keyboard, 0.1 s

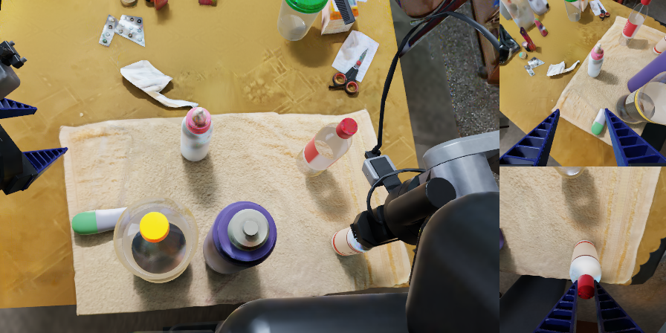R 333 728 96, 0 100 1, 97 0 26, 23. L -163 531 187, 52 73 44, 64 0 -77, 63. Camera 860, 16 95 27, 99 -16 0

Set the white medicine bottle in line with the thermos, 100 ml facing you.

R> f1 s1 z31
